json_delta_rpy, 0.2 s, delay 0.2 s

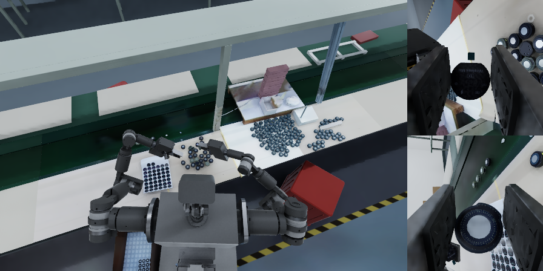R 454 -5 185, 40 85 -34, -5 -35 -94, 28. L 387 122 192, -10 -83 -54, 6 54 -84, 23. Camera -134 -15 1278, 52 0 -86, 2 -100 1

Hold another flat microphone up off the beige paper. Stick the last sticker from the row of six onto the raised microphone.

{"right": {"position": {"x": -15.7, "y": 10.1, "z": 13.2}, "rotation": {"roll": 7.6, "pitch": 2.8, "yaw": 0.7}, "grip": 0.26}, "left": {"position": {"x": -3.9, "y": -20.9, "z": 14.8}, "rotation": {"roll": -6.3, "pitch": -0.2, "yaw": -2.3}, "grip": 0.21}}
